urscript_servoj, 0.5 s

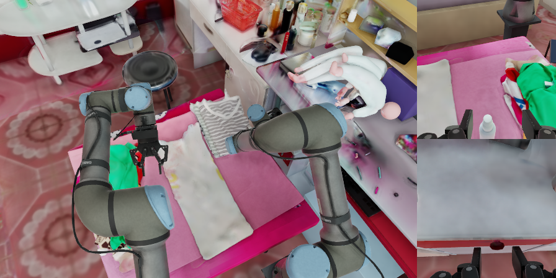R joints -97 -138 -99 -28 61 81, 614 -641 147, 1 -51 -86, -100 -1 0, 36. L joints -107 -141 -40 -138 89 180, 516 3 426, -74 23 -63, 30 95 0, 55. Camera -106 75 1469, 52 -25 -81, -44 -90 0
servoj([-1.6883, -2.4052, -1.7283, -0.4949, 1.0691, 1.4205]) # right
rq_move(150) # right
servoj([-1.8725, -2.4570, -0.7053, -2.4127, 1.5574, 3.1377]) # left
rq_move(94) # left

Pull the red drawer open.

servoj([-1.6989, -2.4280, -1.7174, -0.4770, 1.0700, 1.4085]) # right
rq_move(151) # right
servoj([-1.6887, -2.2278, -0.9896, -2.2439, 1.4063, 2.9819]) # left
rq_move(95) # left
